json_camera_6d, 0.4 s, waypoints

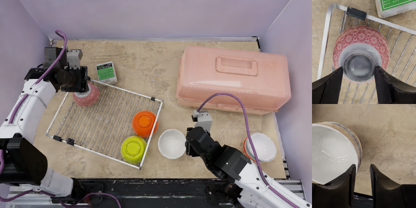R 134 152 734, -19 -21 96, 98 -4 18, 23. L -318 -68 790, 1 -10 99, 100 1 -1, 50. Camera 847, -1 -34 -94
{"right": {"position": [0.134, 0.152, 0.734], "rotation": [-0.004, -0.977, -0.212, 0.982, -0.044, 0.184], "gripper": 0.023}, "left": {"position": [-0.318, -0.068, 0.790], "rotation": [0.012, -0.995, -0.103, 1.000, 0.013, -0.008], "gripper": 0.050}}

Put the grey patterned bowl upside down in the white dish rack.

{"right": {"position": [0.122, 0.151, 0.753], "rotation": [-0.004, -0.975, -0.221, 0.972, -0.055, 0.227], "gripper": 0.024}, "left": {"position": [-0.326, -0.072, 0.807], "rotation": [0.004, -0.993, -0.121, 1.000, 0.006, -0.017], "gripper": 0.035}}
